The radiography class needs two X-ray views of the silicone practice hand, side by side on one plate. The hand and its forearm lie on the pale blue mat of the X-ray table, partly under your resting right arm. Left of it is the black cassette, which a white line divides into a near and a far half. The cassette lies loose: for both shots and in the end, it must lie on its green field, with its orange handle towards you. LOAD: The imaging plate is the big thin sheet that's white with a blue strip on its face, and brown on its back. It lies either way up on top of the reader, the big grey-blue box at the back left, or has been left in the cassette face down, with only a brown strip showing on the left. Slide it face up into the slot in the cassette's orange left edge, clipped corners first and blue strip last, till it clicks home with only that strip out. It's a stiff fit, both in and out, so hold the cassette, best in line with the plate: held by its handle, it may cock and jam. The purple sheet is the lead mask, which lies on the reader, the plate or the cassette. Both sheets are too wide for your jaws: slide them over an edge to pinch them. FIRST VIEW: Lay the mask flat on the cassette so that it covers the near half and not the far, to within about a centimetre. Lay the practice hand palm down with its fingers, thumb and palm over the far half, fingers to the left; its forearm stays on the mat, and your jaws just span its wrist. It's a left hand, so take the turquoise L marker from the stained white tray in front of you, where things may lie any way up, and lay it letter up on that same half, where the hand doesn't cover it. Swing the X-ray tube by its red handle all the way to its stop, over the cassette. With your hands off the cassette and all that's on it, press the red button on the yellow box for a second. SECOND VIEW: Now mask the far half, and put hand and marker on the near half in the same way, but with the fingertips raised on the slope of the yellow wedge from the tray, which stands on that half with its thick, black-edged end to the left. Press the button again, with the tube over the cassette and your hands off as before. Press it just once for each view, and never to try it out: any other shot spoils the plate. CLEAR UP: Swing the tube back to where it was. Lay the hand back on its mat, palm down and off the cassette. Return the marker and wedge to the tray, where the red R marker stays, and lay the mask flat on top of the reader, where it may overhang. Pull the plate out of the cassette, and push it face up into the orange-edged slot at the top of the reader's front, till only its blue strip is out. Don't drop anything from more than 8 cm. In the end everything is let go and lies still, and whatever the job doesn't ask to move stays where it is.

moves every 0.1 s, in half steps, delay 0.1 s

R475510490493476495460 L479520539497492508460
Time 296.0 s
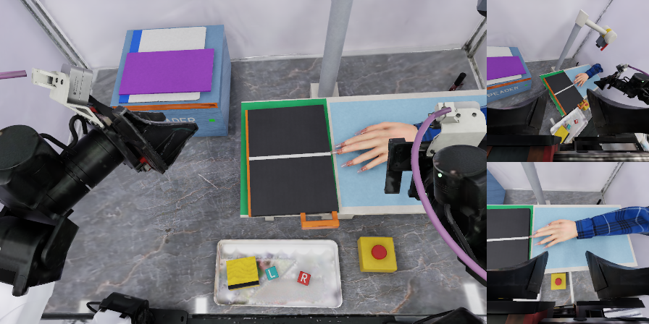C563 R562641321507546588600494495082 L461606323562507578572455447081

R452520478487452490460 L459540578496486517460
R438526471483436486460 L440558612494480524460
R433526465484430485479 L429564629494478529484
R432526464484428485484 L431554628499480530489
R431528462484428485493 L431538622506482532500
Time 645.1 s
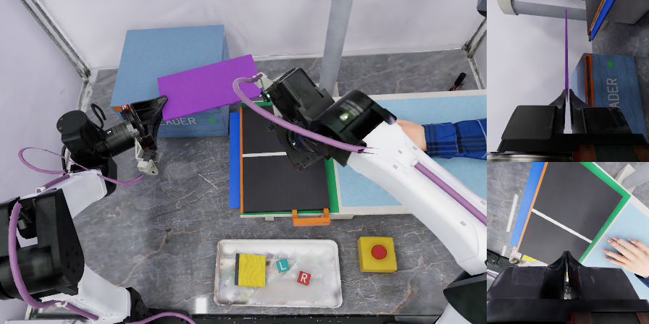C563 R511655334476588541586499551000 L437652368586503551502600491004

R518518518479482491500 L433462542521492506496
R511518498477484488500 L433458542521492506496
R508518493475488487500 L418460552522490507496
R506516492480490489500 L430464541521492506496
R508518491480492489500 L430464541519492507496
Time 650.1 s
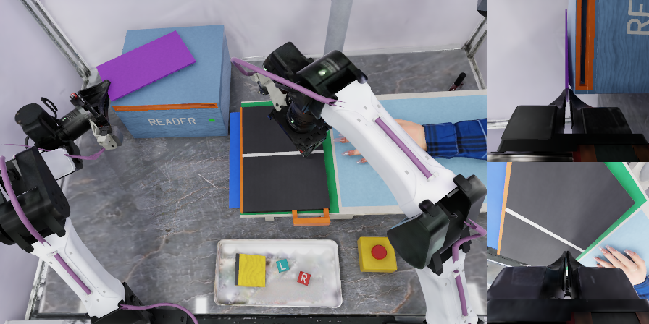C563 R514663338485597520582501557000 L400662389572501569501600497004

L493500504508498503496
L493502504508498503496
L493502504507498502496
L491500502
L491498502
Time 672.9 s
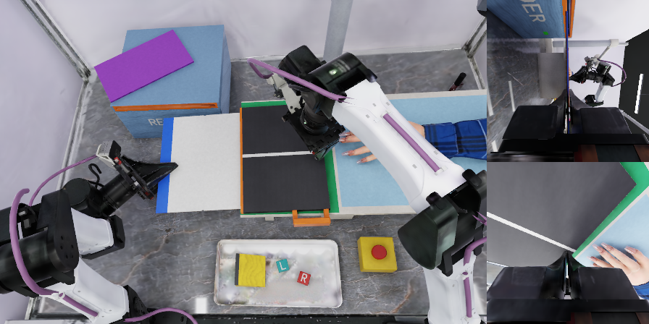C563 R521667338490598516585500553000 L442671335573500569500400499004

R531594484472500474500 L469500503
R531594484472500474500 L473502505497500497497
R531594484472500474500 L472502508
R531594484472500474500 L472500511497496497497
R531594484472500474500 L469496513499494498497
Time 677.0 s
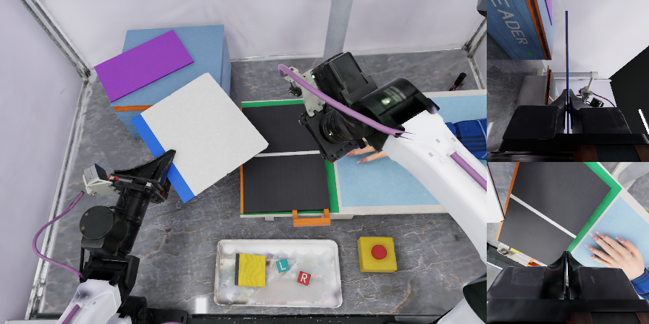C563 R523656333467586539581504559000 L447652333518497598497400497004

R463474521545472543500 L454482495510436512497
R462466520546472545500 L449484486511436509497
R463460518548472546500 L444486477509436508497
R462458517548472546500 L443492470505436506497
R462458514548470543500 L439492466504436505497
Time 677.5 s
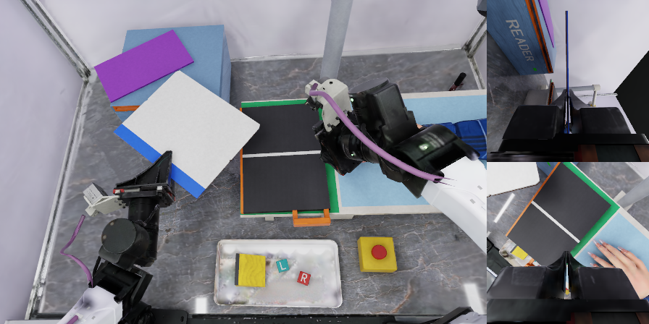C563 R522654331445566551572508569000 L444652330490495599506400496004

R462456511548470543500 L436496460501436502497
R464454510548470543500 L435506455499436498497
R467452507549470545500 L438520456495438494497
R468450506551470544500 L442532457493440492497
R470450502549470542500 L451550474497444487497
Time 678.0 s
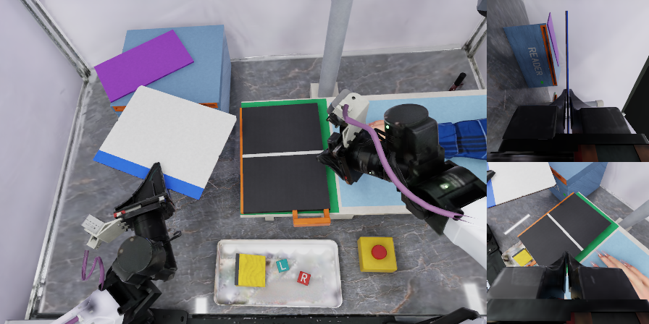C563 R521652330426540554562507578000 L438653324460496591506400499004

R472450501545472537500 L461562486500452484497
R474452501539476533500 L471558494503462482497
R476458502528482523500 L479538497509474479497
R480466504520486517500 L486516499516484476497
R484474503512490511500 L493518504513490481497
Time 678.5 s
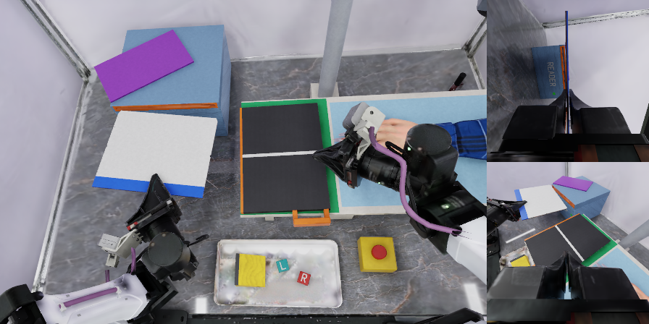C563 R518647330416517551552500585000 L435665323441501581501400502004

R489486502507494508500 L499522508506494489497
R491494502502496506500 L498516507506494492497
R491498502501496504500 L495510510503494495497
R494500502 L495510510502496499497
R495504504 L495510512498496501497
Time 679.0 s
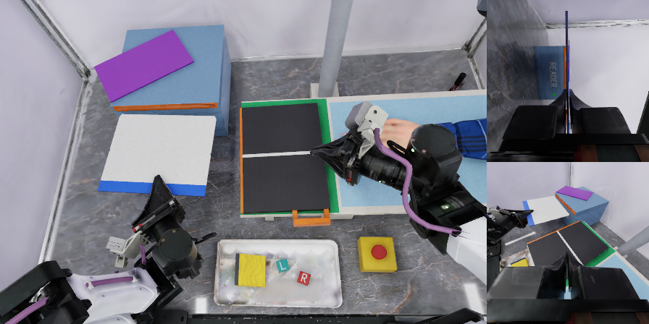C563 R517644330414513550550498586000 L435668325440502580499400502004

R497508503 L498508513
R498512504 L501504510
R500510503 L502500509
R501506502 L504496507
L502498506
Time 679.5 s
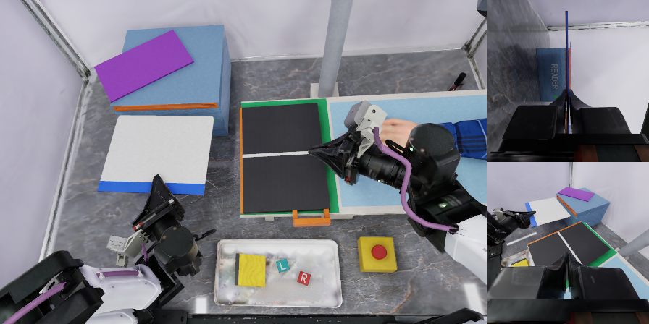C563 R517645330414513549550499587000 L435670326439502579499400502004

L502498506
L502498506
L502498506
L503500503
hold
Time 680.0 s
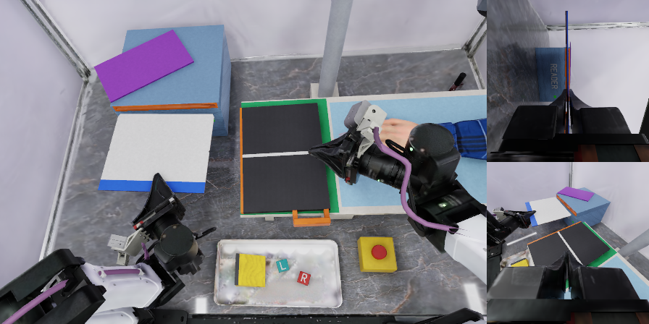C563 R517645330414513549550499587000 L435669326439502579499400501004

hold
hold
L500498506
L501496510501502502497
L500494513
L500496513
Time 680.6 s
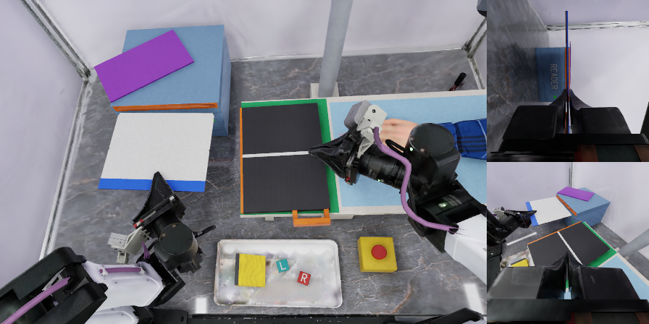C563 R517645330414513549550499587000 L435670327438502579500400502004

L499494514504504499497
L499492514505504496497
L498498513
L501496507
L503496503502504499497
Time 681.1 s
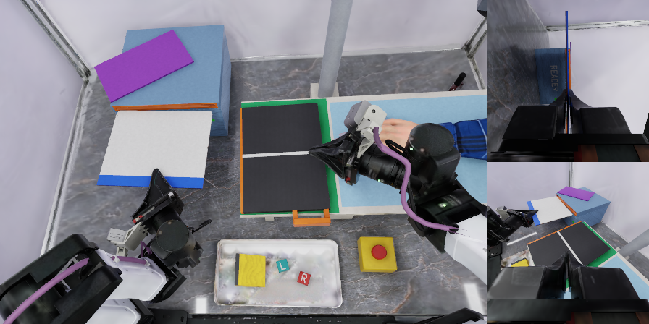C563 R517646330414513549550500587000 L434670330439501579501400502004

L503496503
L501496502
L501496502
L503496500
L502496499
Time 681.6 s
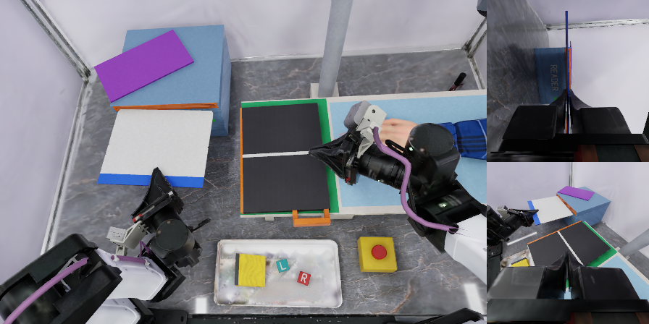C563 R517646330414513549550500587000 L434670330439501580501400502004

L502496499
L500496500
L500496500
hold
hold
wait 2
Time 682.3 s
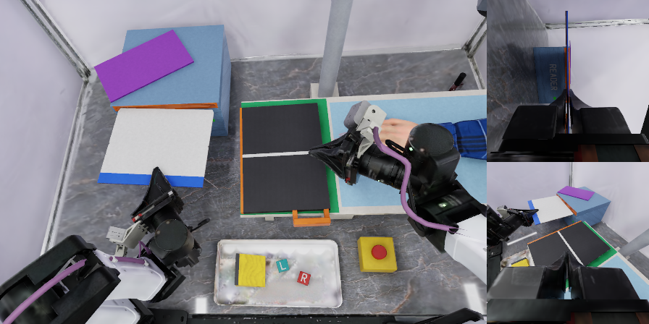C563 R517646330414513549550500587000 L434669330440501580500400501004

hold
L501500504
L502498511503500500497
L502498511
L503500516
L506500516
L506500519
L507500523
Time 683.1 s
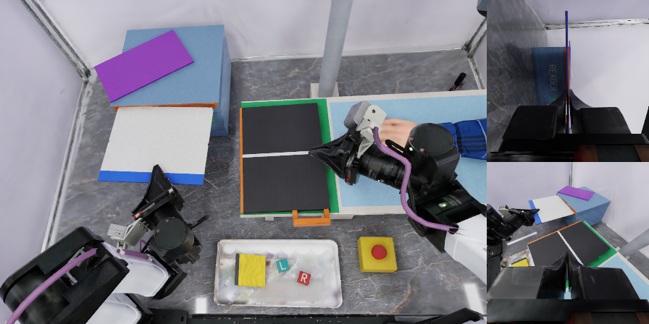C563 R517646330414513549550500587000 L434669332439500579501400501004

L507502523
L507502523
L506502516
L506502510
L505502506
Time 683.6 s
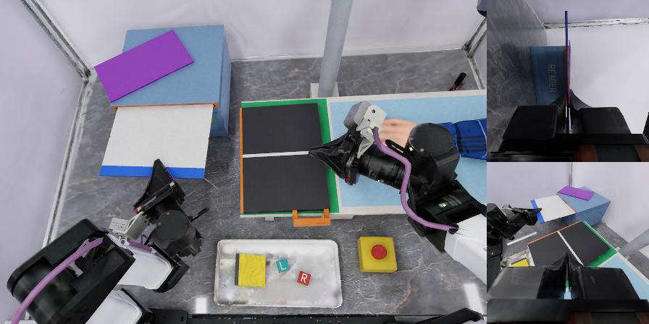C563 R517646330414513549550500587000 L434669335439500579500400501004

L505502506
L505502506
L505502506
L504502505
L503502503
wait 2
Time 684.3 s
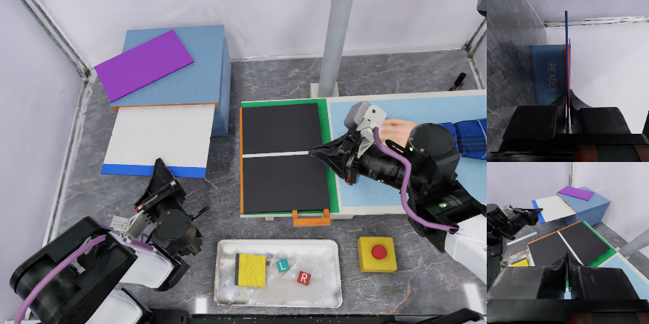C563 R517646330414513549550500587000 L435669335440500580500400500004

hold
L503502513500494500497
L508502528500490500497
L514502544501490502497
L520502551501494502497
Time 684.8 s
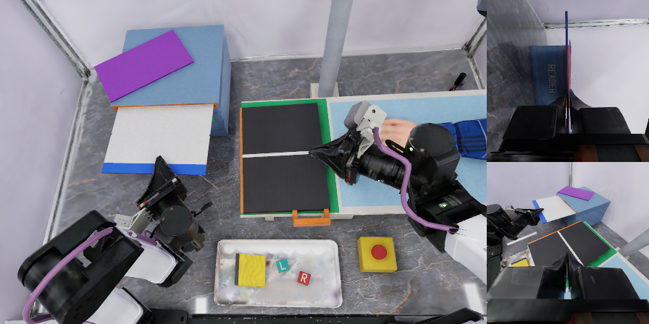C563 R517646330414513549550500587000 L435670339436500577500400500003

L518502564
L514500572
L511500556500506503497
L512502553497508503497
L509504545497506503497
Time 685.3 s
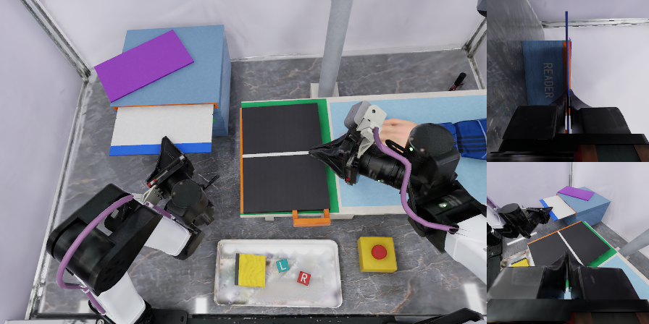C563 R517646330414513549550500587000 L437670350434499575500400499004

L510502549497506503497
L510504539498506501497
L509504532
L508502528
L508502528
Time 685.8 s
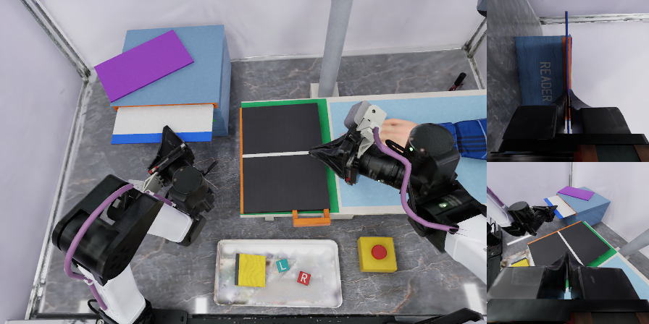C563 R517646330414513549550500587000 L437670357434499575500400499004

L508502525500504500497
L507502523
L507500523
L505500522
L506500516500502500497
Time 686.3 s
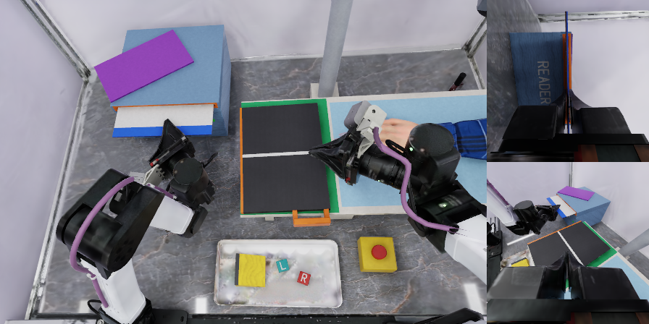C563 R517646330414513549550500587000 L437670362434498576501400498004

L506500510
L505500506
L505500503
L505500503
L505500503
L505500503
L505500503
L504500502
L504500502
L504500502
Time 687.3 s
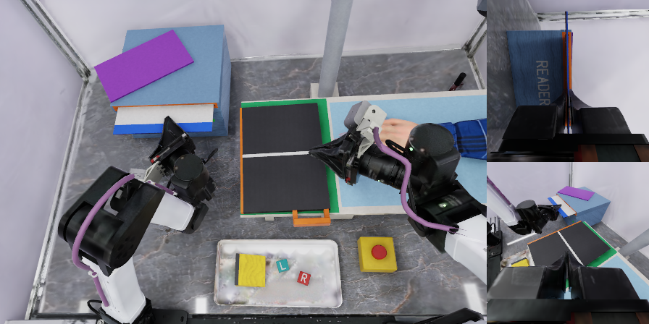C563 R517646330414513549550500587000 L437670363434499575500400498004

L504500502
L504500502
L504500502
L503500500
L504500502
L503500500
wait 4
L503500500500500500519
L503500500500500500519
L503500500500500500517
L489512491494494502500
L485516489493492504500
L485516489493492504500
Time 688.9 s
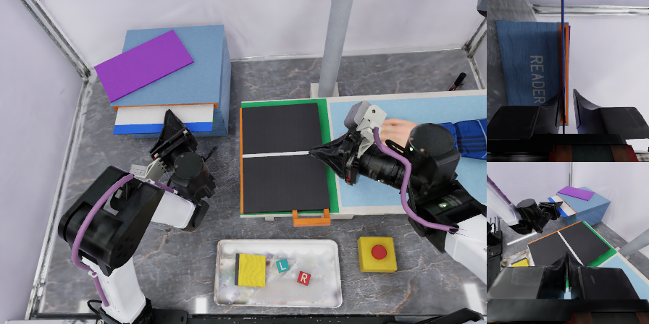C563 R517646330414513549550500587000 L438668365437497577498400495021

L487516488493494504500
L488516476493500504500
L488514468493506504500
L492506470496510501500
L495488475502510499500
L498484483503510497500
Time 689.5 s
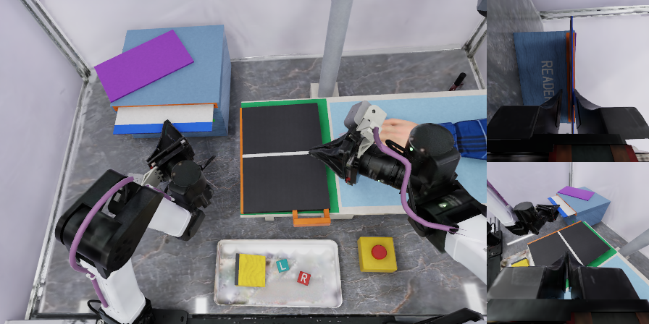C563 R517646330414513549550500587000 L436672360438500578501400500022

L500490484502508499500
L497490484502508499500
L497490484503508497500
L495488485503508497500
L498486491503506497500
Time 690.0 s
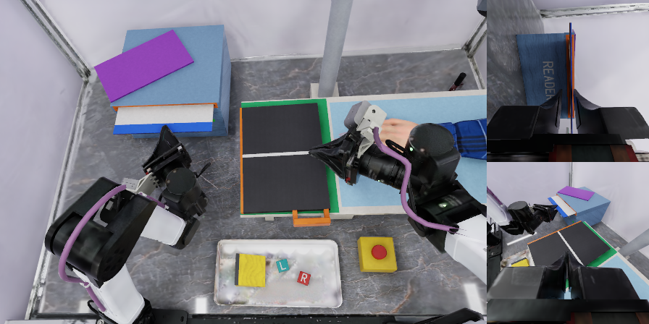C563 R517646330414513549550500587000 L436672356441501581501400501022

L499486496504504499500
L497488500
L497490500
L497492500
L497492500
